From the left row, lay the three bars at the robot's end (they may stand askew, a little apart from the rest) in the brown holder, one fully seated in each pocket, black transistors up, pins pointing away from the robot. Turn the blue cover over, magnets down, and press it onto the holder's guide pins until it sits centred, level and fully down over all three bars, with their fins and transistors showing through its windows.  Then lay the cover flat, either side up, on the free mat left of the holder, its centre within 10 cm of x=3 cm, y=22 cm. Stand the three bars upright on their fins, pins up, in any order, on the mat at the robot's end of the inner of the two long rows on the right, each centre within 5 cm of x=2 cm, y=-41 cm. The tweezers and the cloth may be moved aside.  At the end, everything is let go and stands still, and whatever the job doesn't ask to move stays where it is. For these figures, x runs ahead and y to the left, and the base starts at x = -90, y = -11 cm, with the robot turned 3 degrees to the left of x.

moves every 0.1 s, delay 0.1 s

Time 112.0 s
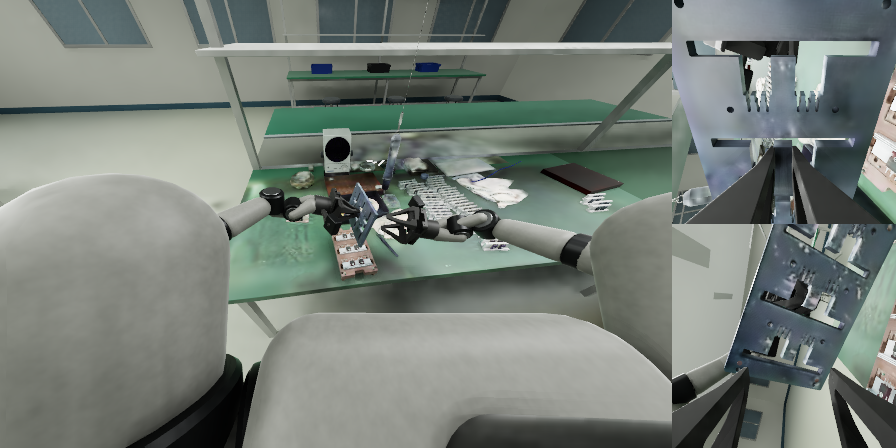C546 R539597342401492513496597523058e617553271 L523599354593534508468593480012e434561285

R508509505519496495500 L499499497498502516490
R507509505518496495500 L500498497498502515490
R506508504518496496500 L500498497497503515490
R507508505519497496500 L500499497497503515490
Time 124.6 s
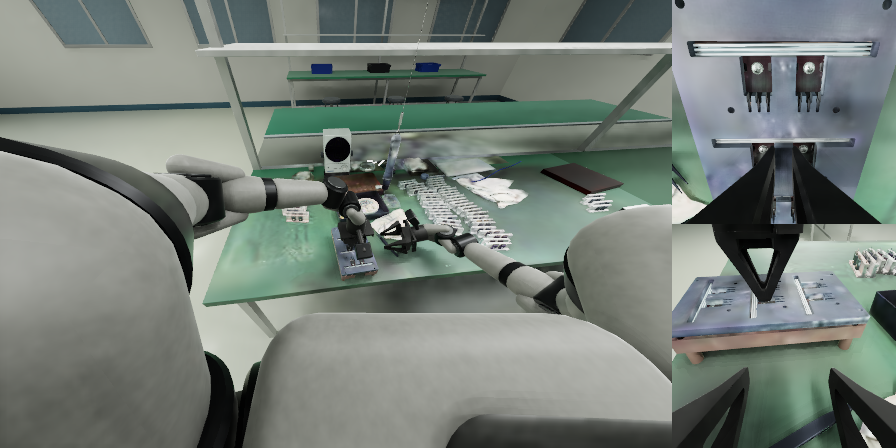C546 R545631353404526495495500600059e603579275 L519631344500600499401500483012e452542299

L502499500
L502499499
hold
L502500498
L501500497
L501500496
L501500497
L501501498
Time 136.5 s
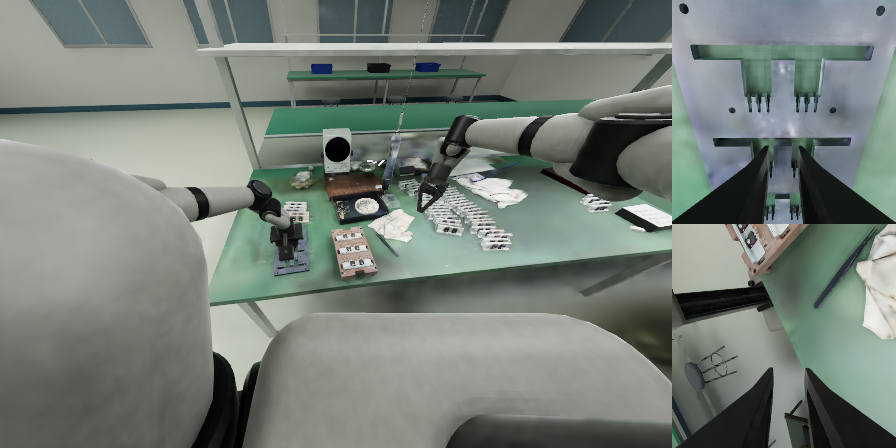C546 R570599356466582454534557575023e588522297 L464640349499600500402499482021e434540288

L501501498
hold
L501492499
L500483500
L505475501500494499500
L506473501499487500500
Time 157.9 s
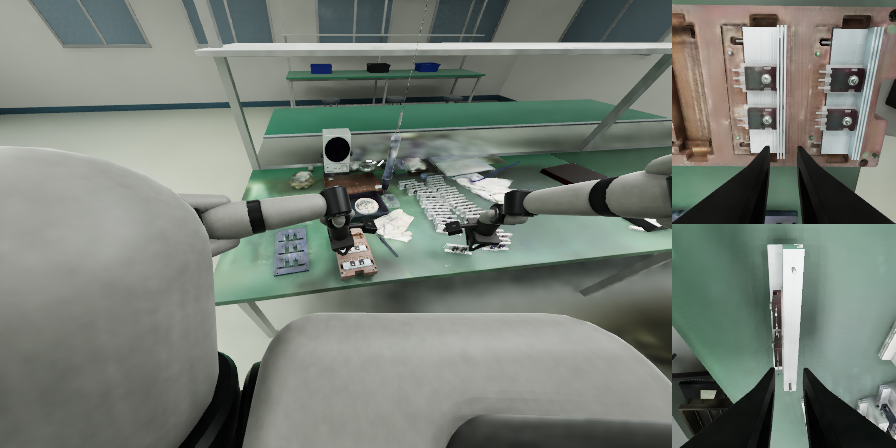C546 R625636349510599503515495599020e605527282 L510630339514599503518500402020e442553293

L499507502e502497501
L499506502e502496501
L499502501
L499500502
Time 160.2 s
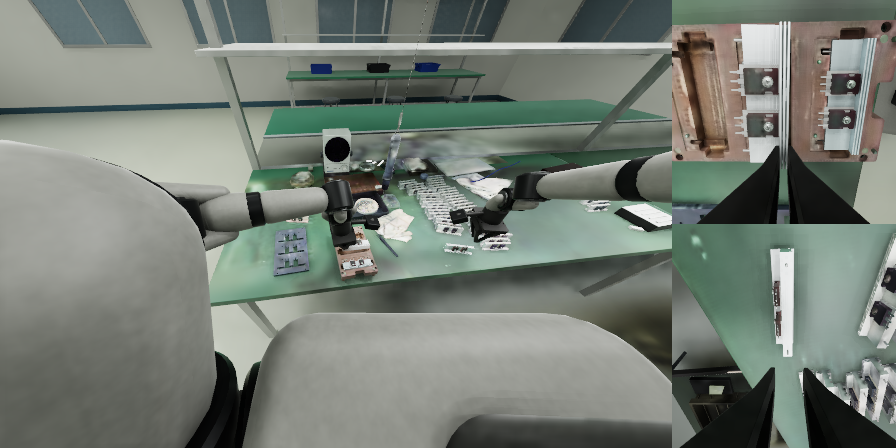C546 R622623349506600497519501598020e605519280 L513622341515599508513506401006e443548294

R473489505494503505500 L511484506509507500495
R470485504493505506500 L514491508513510500495
R465481507492505507500 L520491509517513499495
R463480508492504507500 L520490512518512499495
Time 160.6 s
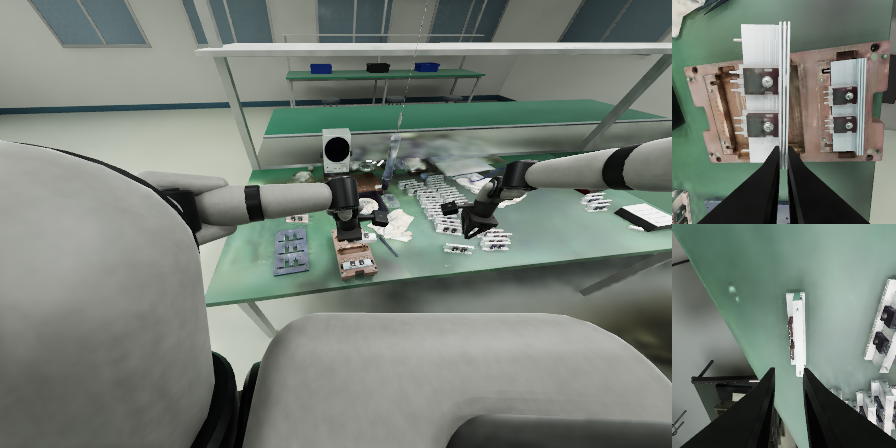C546 R612620350499599489523511597020e602518282 L517618343516597519503519402006e443545295

R463482507492504507500 L520491512517512500495
R466482506492505506500 L521492511516513500495e506493503
R467482506491506506500 L524490511517513499495
R465481506491505507500e491502510 L521490513518512499495
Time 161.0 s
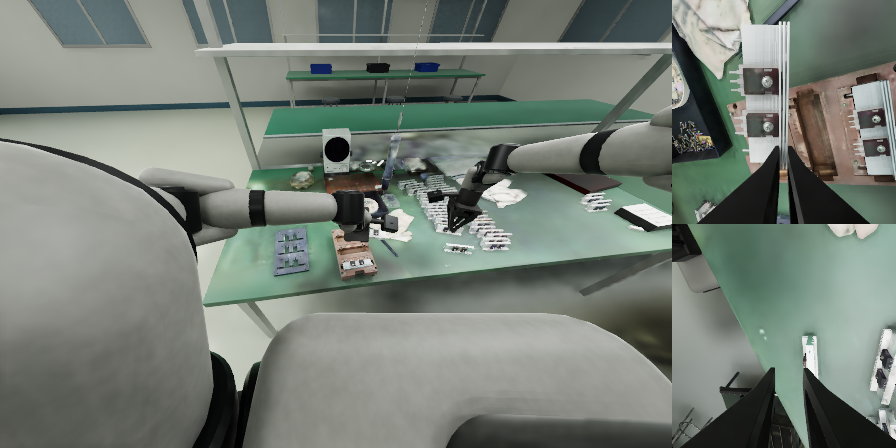C546 R596613352488596476529527592020e598518287 L526615348522589539485543411006e444544295

R464481506492505507500e491502510 L521491512517512499495
R466484504491505506500 L521491511516513499495
R465488501490505506500 L522490511517513499495
R464485505491505507500 L521490511517512499495
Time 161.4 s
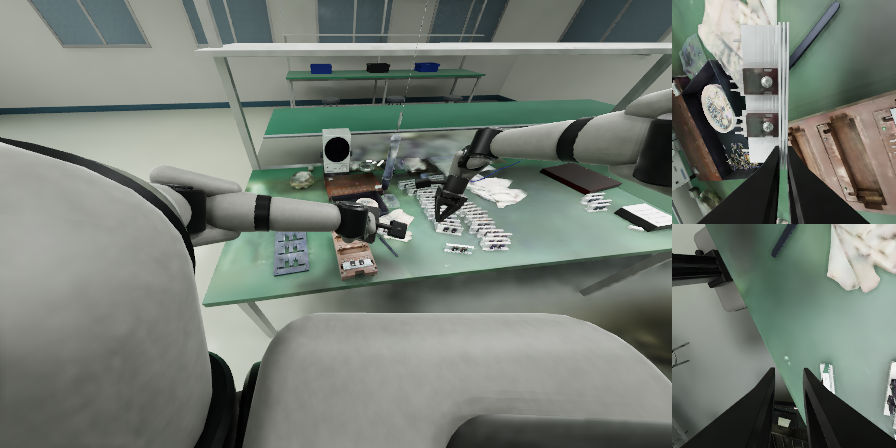C546 R585607355479592468532537587020e594518290 L532614351530580552473559424006e446544296

R477490503495502505500 L514493507510507499495
R480492502495502504500 L513493506509506500495
R480492500494503504500 L513493507511508500495
R478491502494504505500 L515493506511508499495
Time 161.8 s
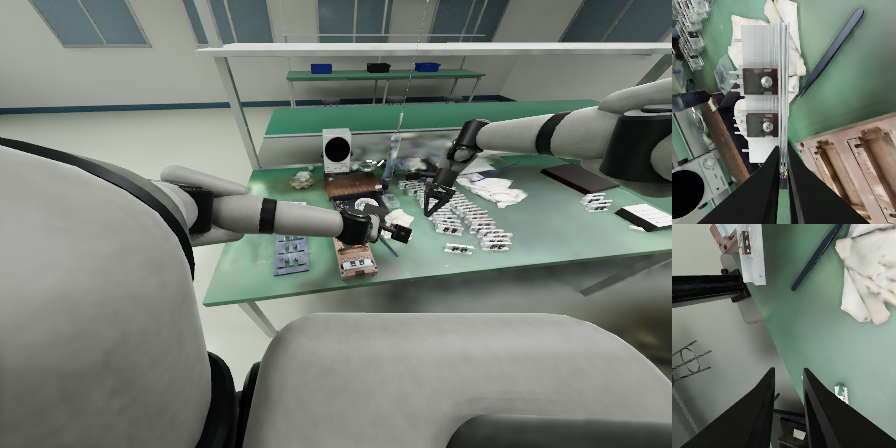C546 R576603356472588462533546582020e589519294 L538612354536571560465570438006e448544297

R482494501496502504500 L510494504507505499495
R489501498498501502500 L508494504506504499495
R492506495 L509495504506505500495
R493507495498501501500 L508495504506504500495
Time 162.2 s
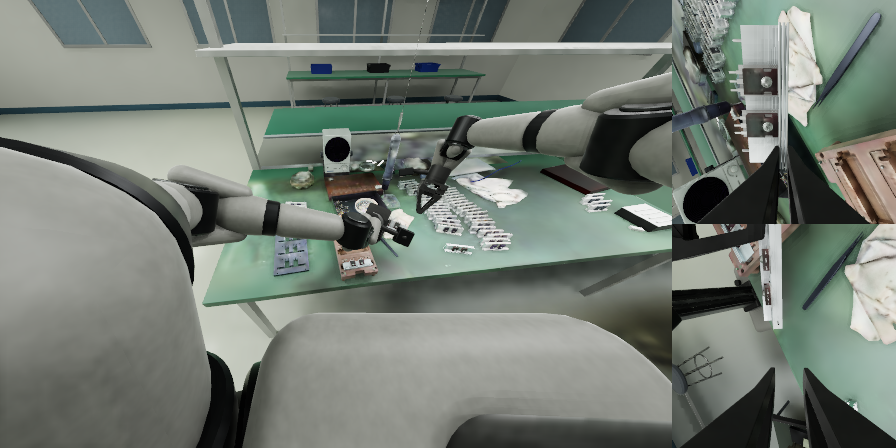C546 R569601357468586459533550580020e586519295 L541611355541565564461576447006e449544297

R493506495 L508494503505504499495
R494507495 L508494503505504499495
R494506495499501501500 L507495503505503500495
R494507494 L507495503505503500495
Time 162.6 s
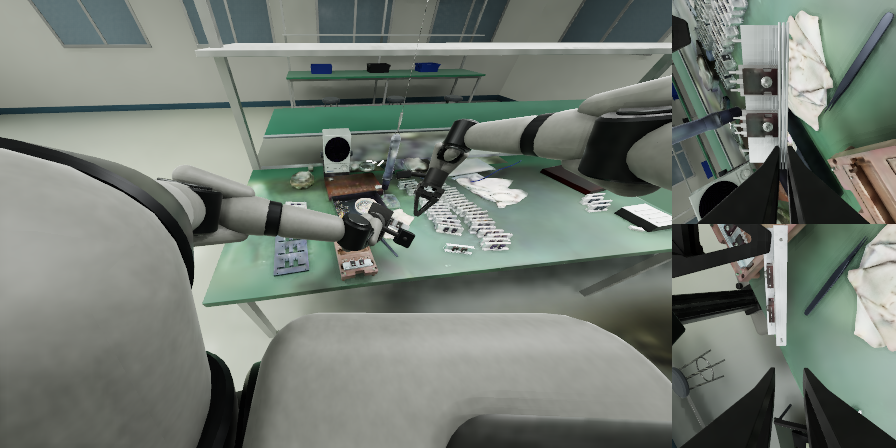C546 R567603356467585459534551579020e587520296 L543611357543562566459578453006e450544298

R496506495e495499502 L507494502504503499495
R499503496e494498502 L504495502503502499495
R500499500 L503496501
R498495504 L502497501
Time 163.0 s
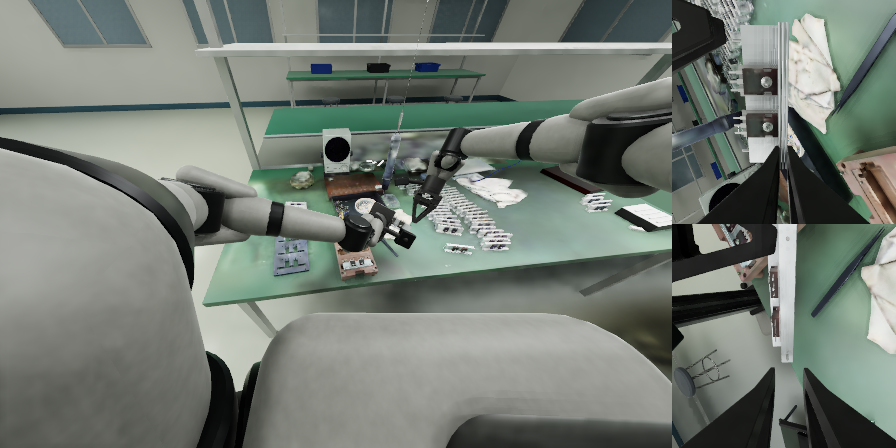C546 R567607353466584457534554577020e586521296 L544610357545559567458580457006e451545298

R498497503 L502497501
R499498502 L502497501
R499498501 L502497500
R499498501 L501498500
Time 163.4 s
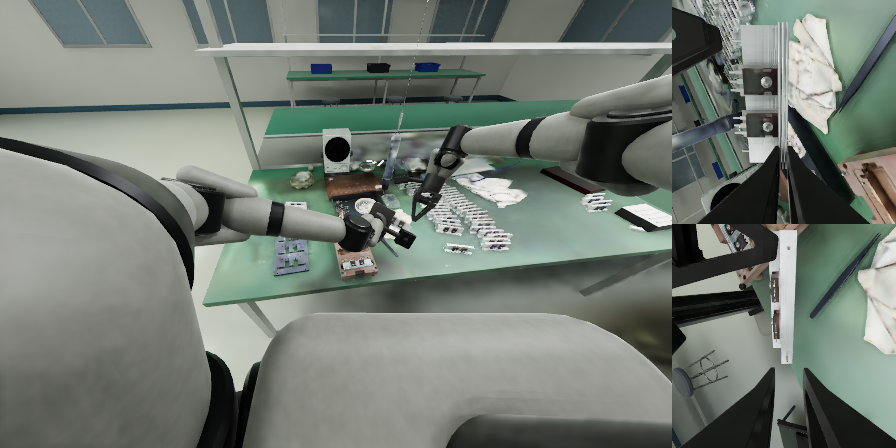C546 R566606353466584458534553578020e586520296 L545610357546559567458580458006e451545298

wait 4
R499501498499500500500
R498504497
R498504497
R498506495498500500500
R498507494
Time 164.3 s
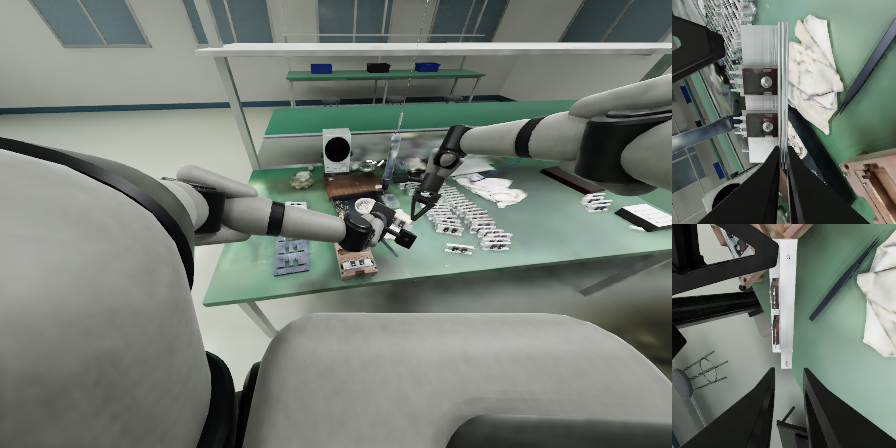C546 R566606354466584458534553578020e585520296 L545609357546558567458581458006e451545298

R498507494
R499508495
R498509493
R499508493497500500500
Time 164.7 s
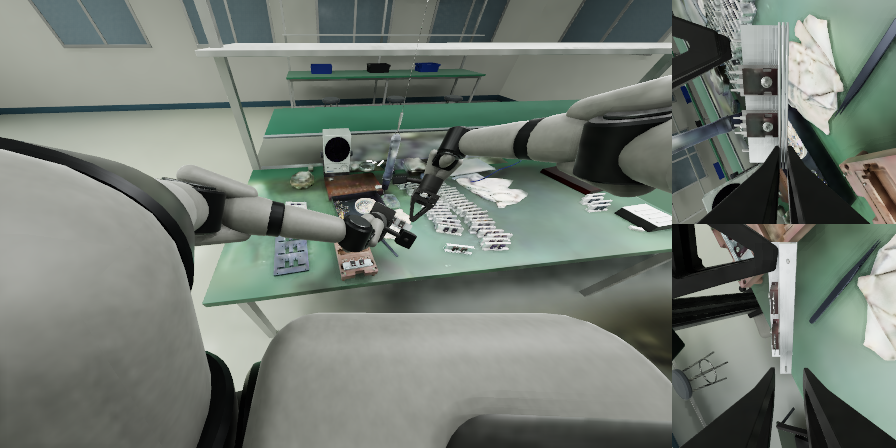C546 R565607353465584458533553578020e585521296 L545609357546558567458581458006e451545298

R499508492497500500500
R499509492
R500508494
R500506494
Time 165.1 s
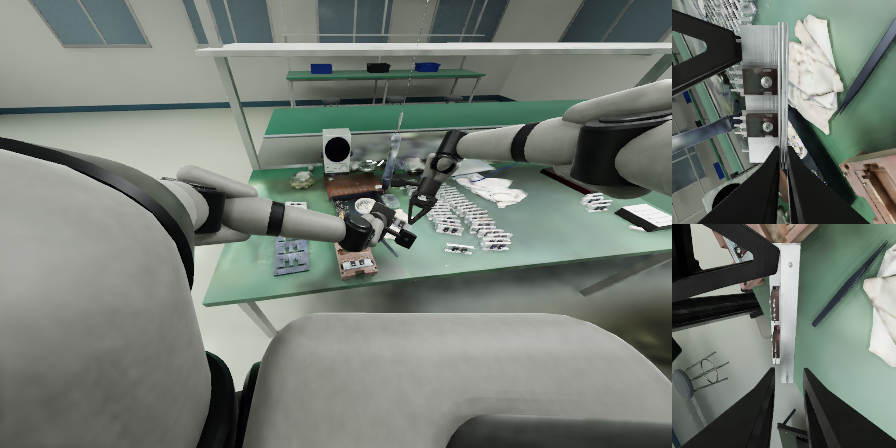C546 R564609352465583457533554578020e585521296 L545609357546558567458581458006e451545298

R500505494
R500504495498500499479e496499501
R501504496498500499479e495499502
R501503497499500499491
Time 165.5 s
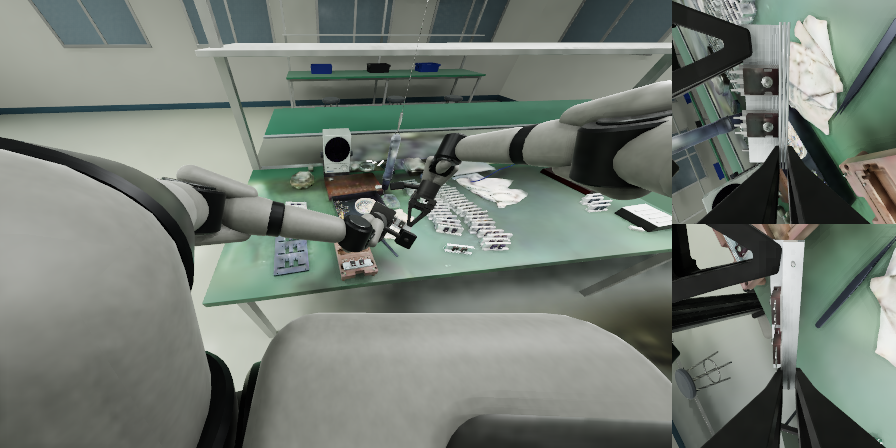C546 R563611350465582455533556576009e585522296 L545610357546559566458580458006e451545298

R500500499500500499492 L500498501
R502500499500500499492 L500498501
L500498501
hold
hold
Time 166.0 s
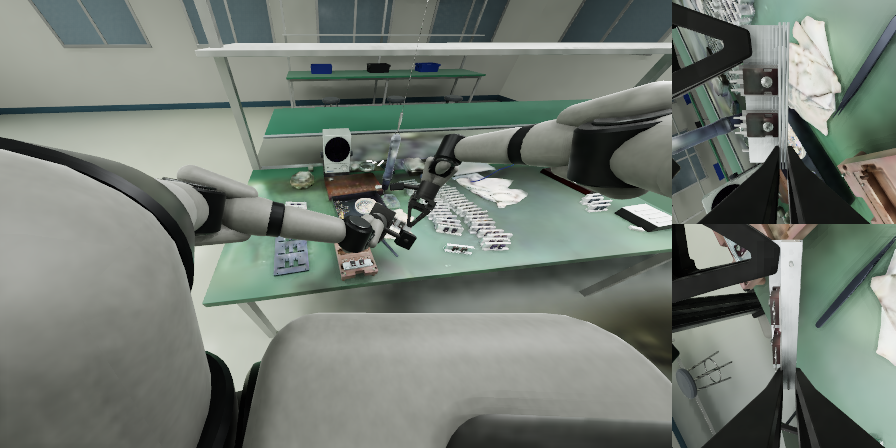C546 R563610351465583456533555576009e585522297 L545610357546559567458580458006e451545298

hold
hold
L499499501500500500515
L499499501500500500515
L499499501500500500513
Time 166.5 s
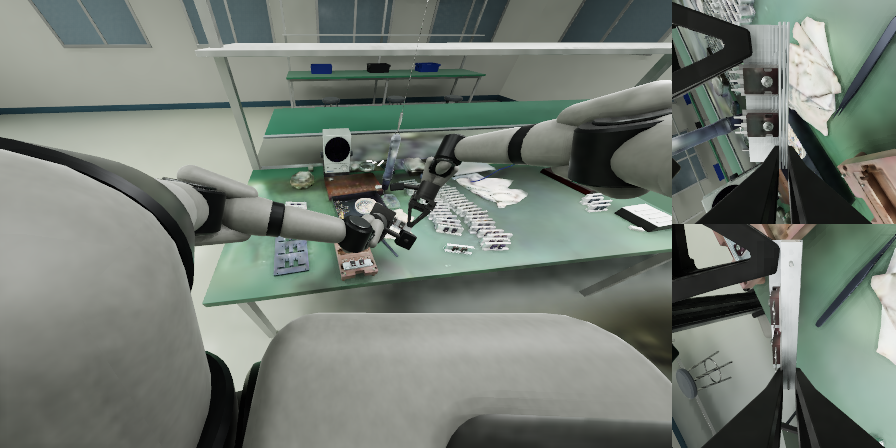C546 R564611350466583456534555576009e585522297 L545610357546558567458581458012e451545298

R498498501 L499501498
R498498501 L499502498
R499498500
hold
L494492490
L488485482499499500500
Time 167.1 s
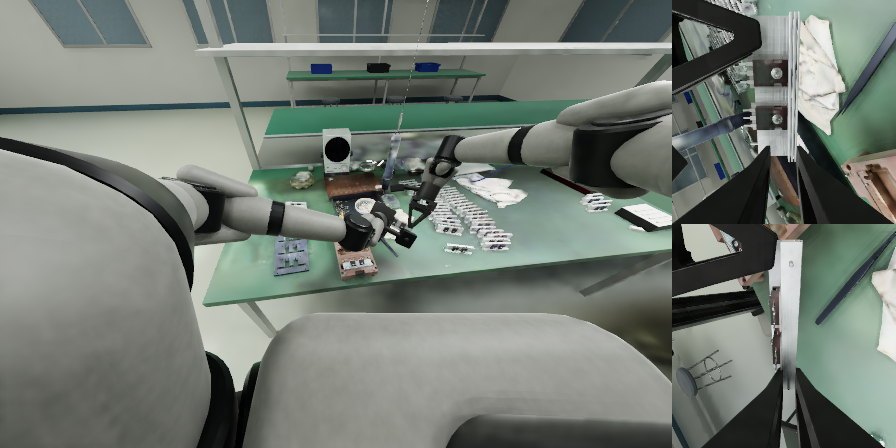C546 R564611350466583455534555576009e585522296 L545609357547558567458581459019e450544298

R509500501502498499492 L480489478492494501500
R519501502504497497492 L474497480486488501500
R532503502507496495492 L477505482483488501500
R540504502508496494492 L482506486485489501500
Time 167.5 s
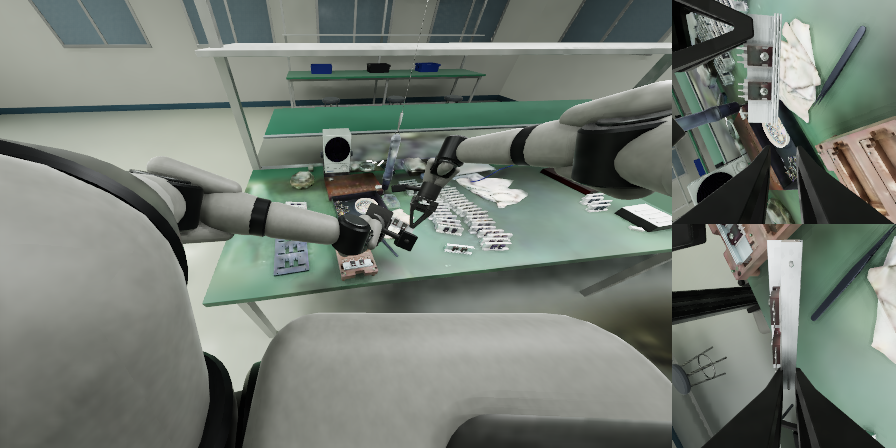C546 R567612351469585457532552579009e586521296 L539605348541565563462576447019e446540295

R533502501507497495492 L486507491488491501500
R532501502507497494492 L488508488487492501500
R534501502508495494492 L486507487486490501500
R529501502507496495492 L488506488488492501500
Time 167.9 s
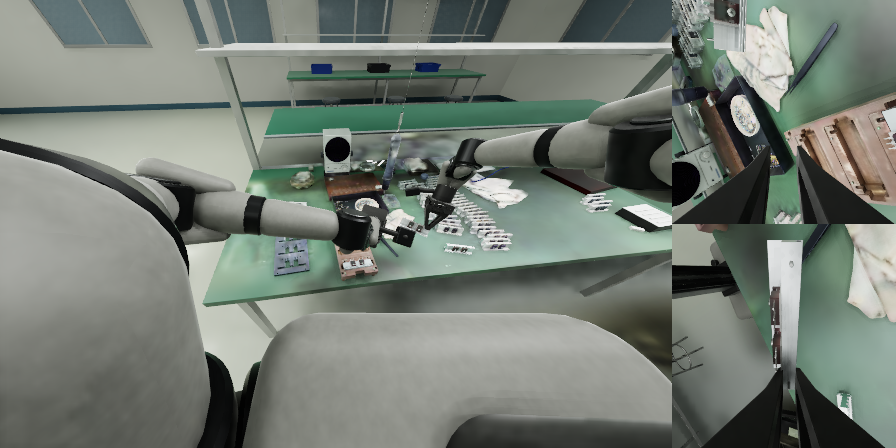C546 R580614351478591464531541586009e591520292 L534607345533575557470566431019e444540294

R533501501507497495492 L488507487488492500500
R536502502508495494492 L485508486486490500500
R531501502506496495492 L487507488488492501500
R532501501506497495492 L488508487487492501500
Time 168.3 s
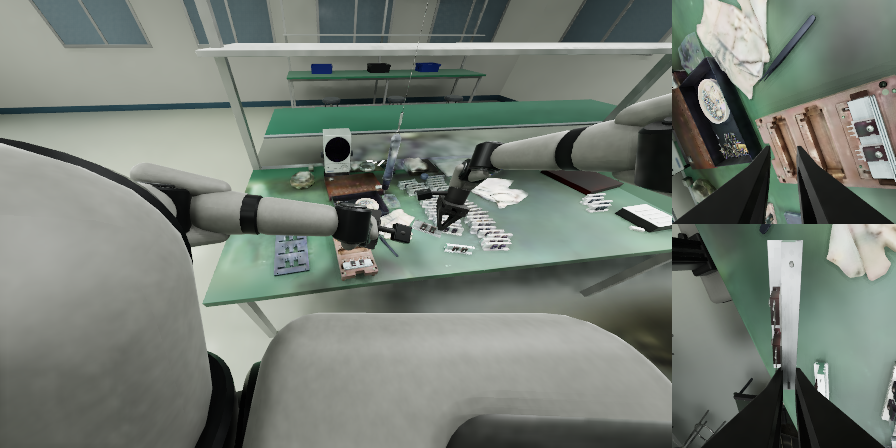C546 R592615352486595472528531591009e594518289 L529609341527583549478554419019e442542294

R535502502508496494492 L487507485486491500500
R531502501507496495492 L489506488488492500500
R534501500507497495492 L488508486487492501500
R535502503508496494492 L487508485485490501500
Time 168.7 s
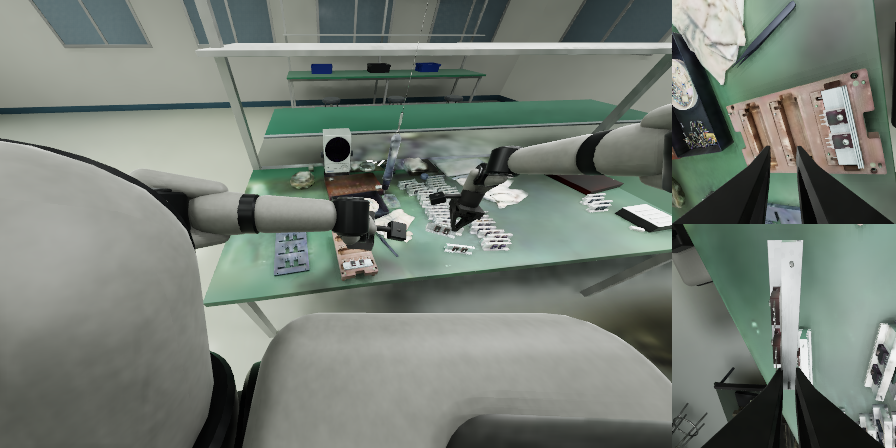C546 R605616353494598482524519595009e598518286 L524611336521591537489540409019e441544293

R530502501506496495492 L490506487488492500500
R532504500506496495492e512502491 L489507486488493500500
R537505501508496494492e513504491 L487508483485491500500e497500498
R533506498506498495492 L489506486488492500500e498498499
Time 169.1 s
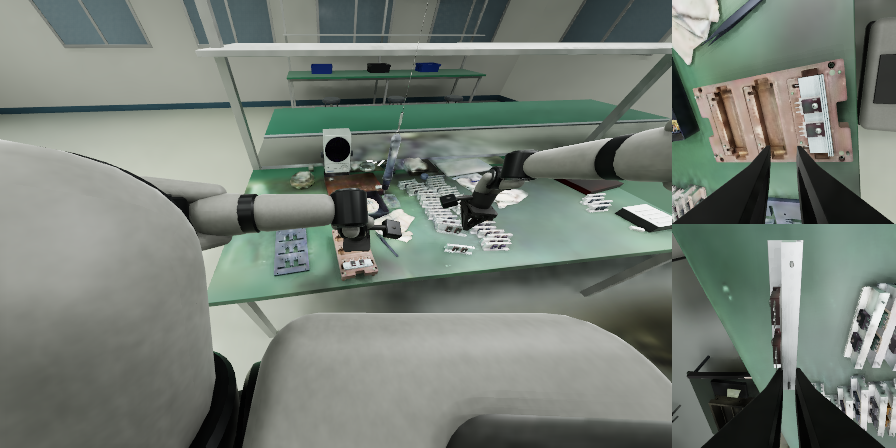C546 R615617355502600491519508598009e600518284 L521613332518595525499526403019e440546293

R525515499504498496492 L488507490489492501500
R520521502504497497492 L486508491488491501500
R519523501503498497492 L487509489488491501500
R510519502 L491515488491494500500
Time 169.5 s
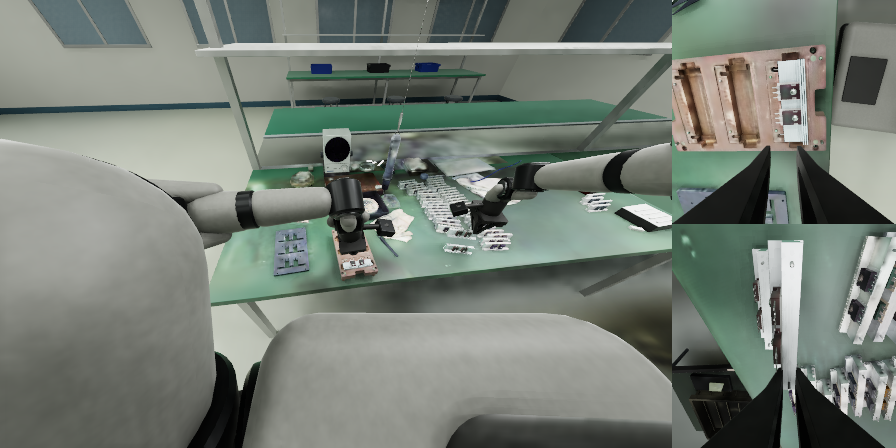C546 R625623354507600498516501599009e603522283 L517615329515598514510512401019e440547293

R502515504 L496516492494497500500e500501499
R498513504 L496517494495498500500e501497500
R499511503 L497511497497498500500
R502509502 L499508497
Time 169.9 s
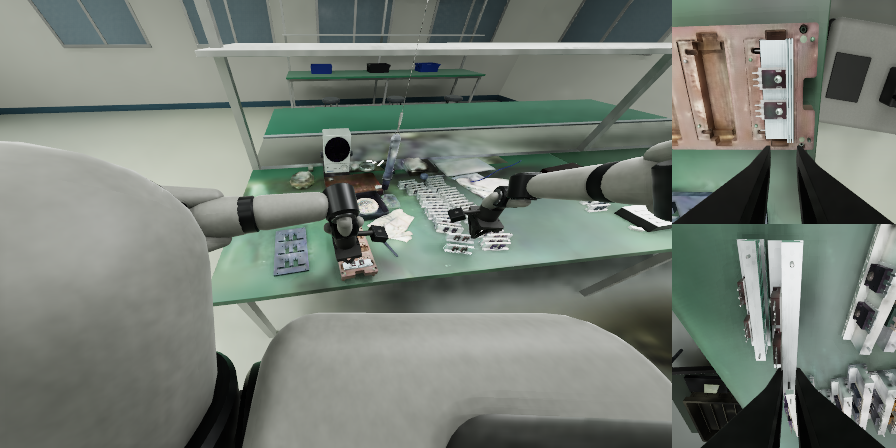C546 R626629355508600499515500599009e602526285 L514621326514599507515505401019e440549292

R502507502 L499508496
R501507501 L499508497498499500500
R501507502 L499508497497499500500e502494502
R501506502 L498509497497498500500e502493502
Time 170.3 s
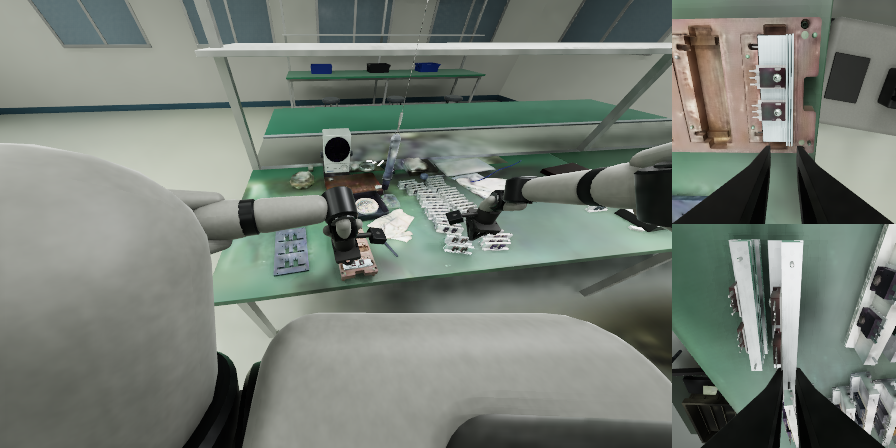C546 R626632356508600498515500599009e601529287 L513625326514599505517502401019e440550292

R501504502 L500504498
R501501501 L502500499
R502500501 L503499498
R502499501 L503499498
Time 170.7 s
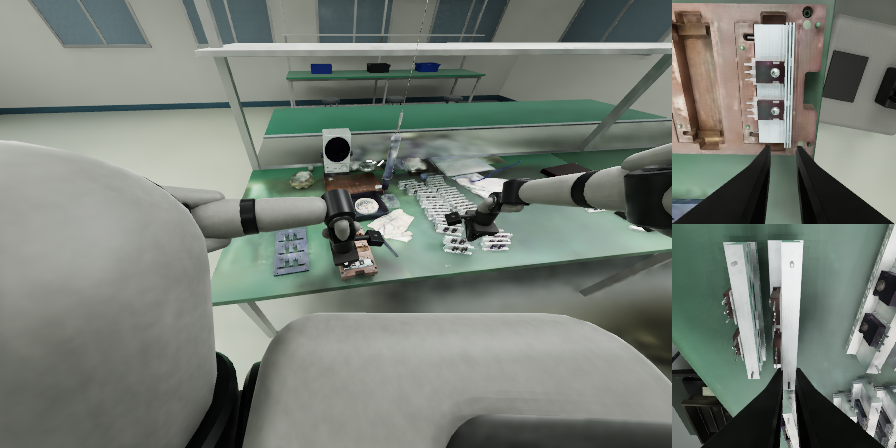C546 R626634356508600498515500599009e601530287 L512626325513599504518502402019e440549292

R502499501 L502499499
R502499501
hold
hold
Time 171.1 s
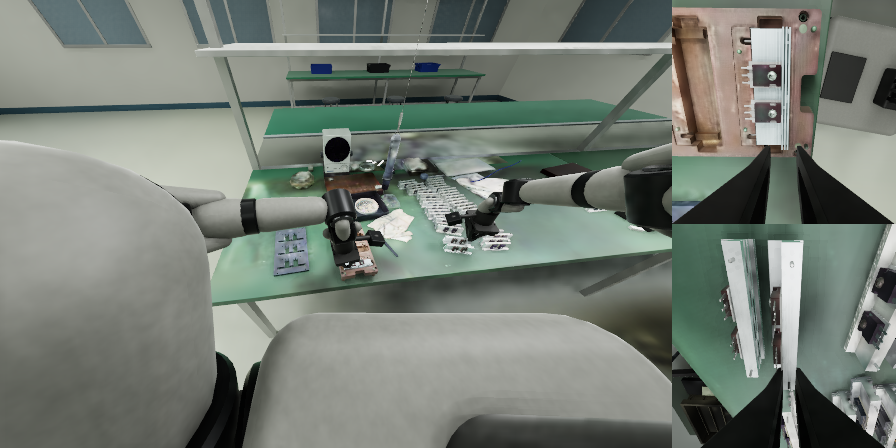C546 R627633356508600499515500599009e601530287 L513626325514599504518501402019e440549292

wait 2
R500502500
R500505500501500500492
R499506499
R499506499
